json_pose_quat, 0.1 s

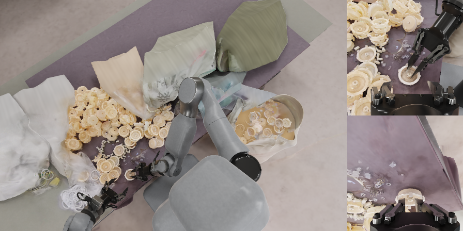R 296 154 21, 38 63 -68, -86 51 -1, 18. L 284 205 77, 19 -61 -77, -96 -29 0, 72. Camera 121 6 1201, 23 -19 -95, -64 -77 0
{"right": {"position": [0.296, 0.154, 0.021], "rotation": [0.352, -0.453, 0.796, 0.195], "gripper": 0.018}, "left": {"position": [0.284, 0.205, 0.077], "rotation": [0.201, 0.756, -0.560, 0.274], "gripper": 0.072}}

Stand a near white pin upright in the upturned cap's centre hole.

{"right": {"position": [0.295, 0.153, 0.024], "gripper": 0.019}}
